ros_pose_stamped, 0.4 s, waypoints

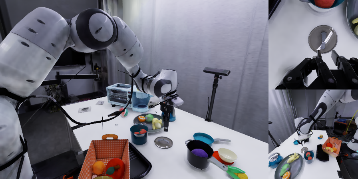R 670 55 109, 0 1 -100, 76 65 1, 32. Camera 121 -423 552, 55 79 -27, 82 -57 -3
pose: {position: {x: 0.6700, y: 0.0554, z: 0.1090}, orientation: {x: -0.418, y: -0.908, z: -0.004, w: 0.001}}
gripper: {position: 0.0323}

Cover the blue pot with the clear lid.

pose: {position: {x: 0.6684, y: 0.0682, z: 0.1034}, orientation: {x: -0.436, y: -0.900, z: 0.001, w: 0.000}}
gripper: {position: 0.0318}
